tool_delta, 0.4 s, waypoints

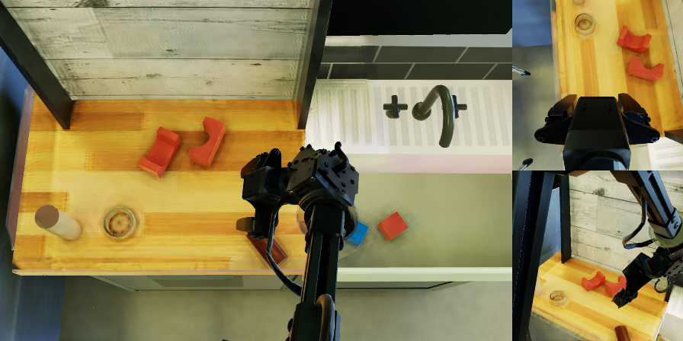R -1 621 157, -50 87 7, 10 -2 99, 51. Camera 817, 1 95 30, 100 -1 0

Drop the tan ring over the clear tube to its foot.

R609477600523536474501
